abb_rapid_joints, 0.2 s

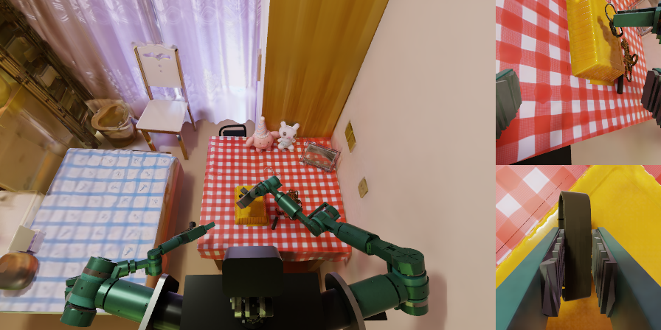R joints -46 104 73 -34 5 55 -8, 532 18 105, 32 25 -91, 69 -72 4, 18. L joints 82 54 -29 -101 25 28 -120, 359 208 148, 57 -62 -54, -6 -69 72, 79. Camera -95 8 1383, 55 -1 -83, -2 -100 0
T_ROB_R: MoveAbsJ [-45.7,103.5,72.7,-33.9,4.7,54.9,-8.3], vmax, fine, tool0;
T_ROB_R: g_MoveTo 17.6;
T_ROB_L: MoveAbsJ [82.1,54.3,-29.4,-101.1,25.0,27.6,-120.2], vmax, fine, tool0;
T_ROB_L: g_MoveTo 78.9;

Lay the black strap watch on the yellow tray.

T_ROB_R: MoveAbsJ [-45.3,103.9,73.4,-30.9,4.4,52.3,-8.8], vmax, fine, tool0;
T_ROB_R: g_MoveTo 13.0;
T_ROB_L: g_MoveTo 80.0;
